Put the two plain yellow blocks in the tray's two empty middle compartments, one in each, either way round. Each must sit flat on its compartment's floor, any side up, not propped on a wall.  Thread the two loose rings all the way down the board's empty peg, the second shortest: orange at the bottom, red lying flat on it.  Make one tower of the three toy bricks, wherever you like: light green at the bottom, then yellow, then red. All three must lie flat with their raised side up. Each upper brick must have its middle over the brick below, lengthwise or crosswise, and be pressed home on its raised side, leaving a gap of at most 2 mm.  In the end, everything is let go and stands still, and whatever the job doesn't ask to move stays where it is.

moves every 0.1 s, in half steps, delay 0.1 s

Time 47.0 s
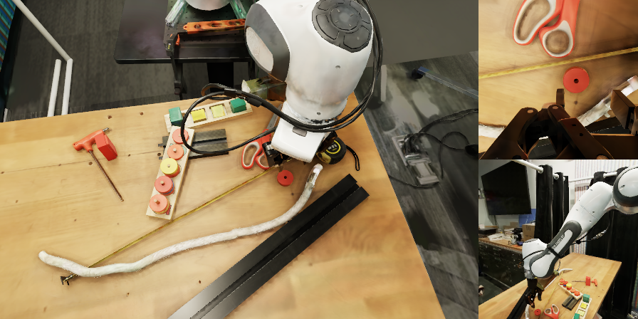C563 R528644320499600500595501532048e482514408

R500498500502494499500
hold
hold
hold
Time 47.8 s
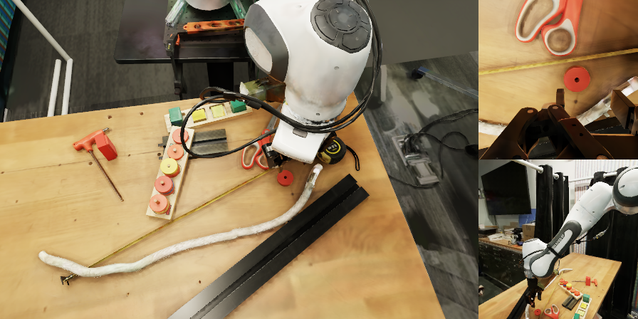C563 R528644320499600500594501535048e482514407

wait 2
R500508500
R499516496
R498542494
R495566488
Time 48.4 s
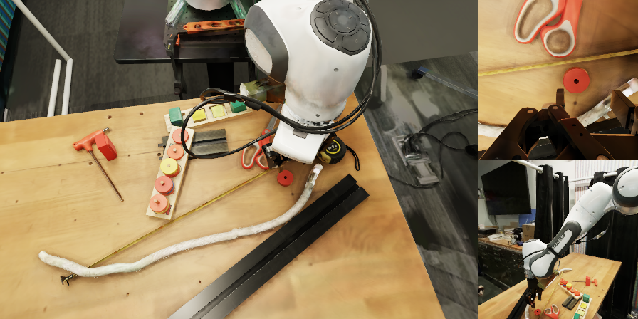C563 R528645320499600501594501535048e482515407

R495578488
R497580484
R500564484
R503544485494500502500
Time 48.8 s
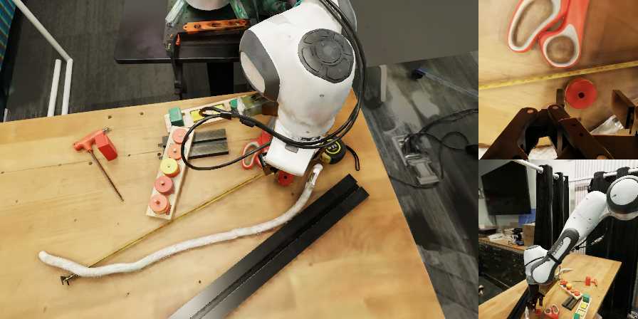C563 R527655321500600504594499534048e481520403

R503524485494500502500
R503510485493500504500
R500502484493500504500
R500502487493500504500
